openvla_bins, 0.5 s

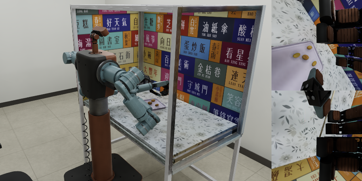R 194 41 1713, 20 95 23, -97 23 -9, 4, tips -66 -82 97, -67 -95 101, -43 -100 95, -14 -81 61, 5 -92 52. L 80 -35 2021, 31 76 57, 84 -50 21, 50, tips -73 74 108, -79 132 114, -58 147 113, -12 83 62, 8 92 53. Camera 851, 0 -94 -34

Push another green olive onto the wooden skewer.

128 128 128 128 128 128 2 128 128 128 128 128 128 128 128 128 128 128 128 128 128 128 141 198 167 109 95 171 93 128 128 128 128 128 128 128 128 128 128 128 128 128 128 128
